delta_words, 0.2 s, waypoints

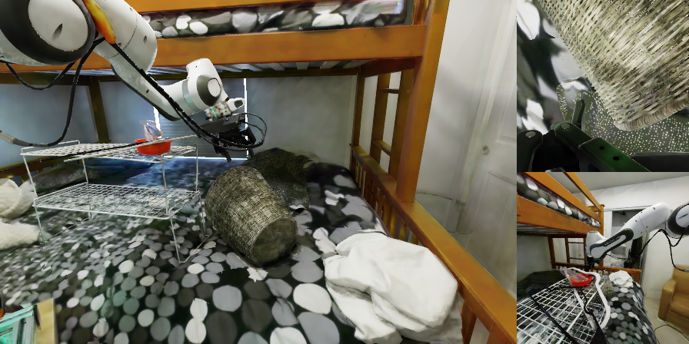R -66 242 890, 34 93 17, -91 28 29, 87. Camera 549, -1 31 95, 100 2 0

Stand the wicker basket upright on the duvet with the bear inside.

R left 2 down 10 away 35 ccw 5 tipright 1 open 1
